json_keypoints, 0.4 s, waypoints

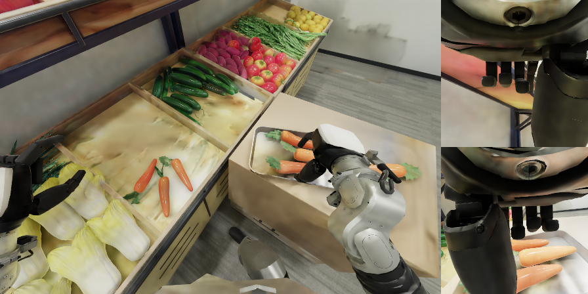R 305 -177 446, 33 29 -90, 93 -28 25, 76, tips -28 62 189, -27 156 197, -32 92 126, -46 99 117, -68 102 119. L 266 371 530, 79 -53 -32, -34 5 -94, 84, tips -66 -57 183, -69 -158 190, -57 -90 120, -69 -97 107, -91 -102 104. Camera 77 22 830, 58 3 -81, 0 -100 -4
{"right": {"points": [265.5, -212.6, 553.8, 261.1, -163.7, 434.3, 349.7, -190.8, 458.3], "thumb": [-28.4, 62.4, 189.4], "index": [-27.2, 155.9, 197.2], "middle": [-31.6, 92.0, 126.2], "ring": [-45.9, 98.9, 117.4], "little": [-68.0, 101.7, 118.7]}, "left": {"points": [172.1, 434.6, 567.6, 248.6, 373.3, 481.1, 284.1, 368.1, 578.5], "thumb": [-65.7, -57.2, 183.4], "index": [-68.8, -158.1, 189.9], "middle": [-57.0, -90.2, 120.2], "ring": [-69.5, -97.1, 106.6], "little": [-90.7, -102.1, 103.6]}}

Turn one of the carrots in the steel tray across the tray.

{"right": {"points": [370.8, -191.0, 555.7, 368.2, -184.7, 427.2, 450.0, -216.2, 457.4], "thumb": [-28.3, 61.5, 189.5]}, "left": {"points": [206.7, 395.8, 543.8, 248.9, 365.9, 426.1, 295.8, 320.0, 490.5], "thumb": [-65.7, -60.9, 183.0], "index": [-68.9, -153.6, 189.9]}}
